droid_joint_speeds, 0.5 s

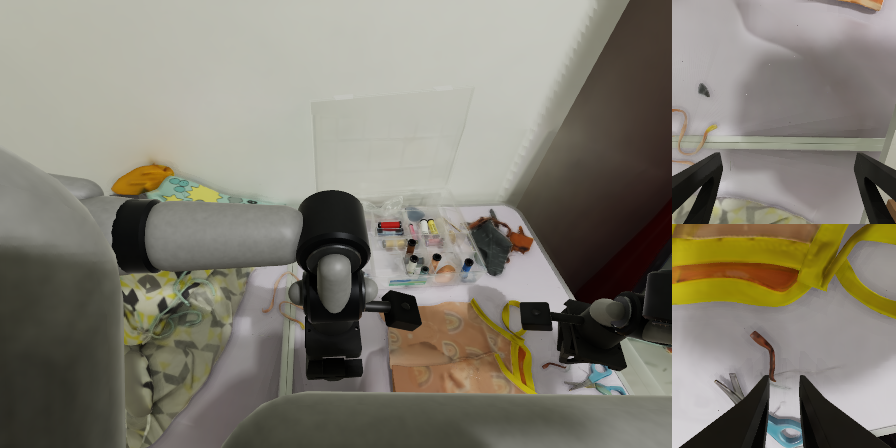R joints -18 94 -53 -129 4 35 -35, 311 -347 32, 1 0 -100, 96 -28 1, 19. L joints -52 45 -79 -140 45 87 -1, 273 63 142, 0 0 -100, -100 -7 0, 84. Torso joints 587. Base. Camera 65 61 607, 70 0 -72, 1 -100 1

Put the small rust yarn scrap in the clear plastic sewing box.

[0.03, -0.06, 0.00, 0.05, 0.01, 0.03, 0.04, 0.77, 0.00, 0.00, 0.00, 0.00, 0.00, 0.00, 0.00, 0.06, 0.000, 0.000, 0.000, 0.000]
